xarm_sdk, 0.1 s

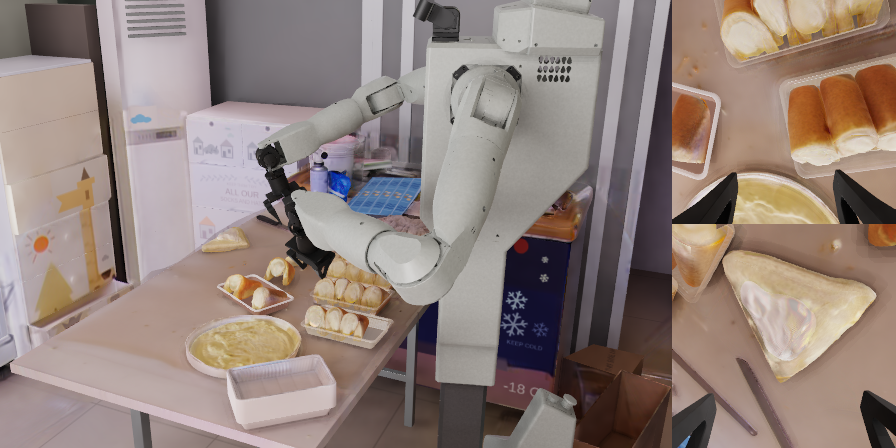R 533 -322 150, -33 -15 -93, 84 39 -36, 88. L 396 130 168, -4 -42 -91, -83 52 -20, 59. Camera 124 1788 903, 12 -93 -34, -99 -13 0
right.set_servo_cartesian([533.5, -322.2, 149.5, -158.6, -0.4, 114.9])
right.set_gripper_position(835)
left.set_servo_cartesian([396.5, 130.1, 167.6, -167.6, -21.6, -126.4])
left.set_gripper_position(554)

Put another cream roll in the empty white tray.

right.set_servo_cartesian([535.5, -321.9, 151.3, -158.2, -0.4, 115.1])
right.set_gripper_position(850)
left.set_servo_cartesian([366.6, 151.0, 168.8, -167.8, -21.3, -123.7])
left.set_gripper_position(565)
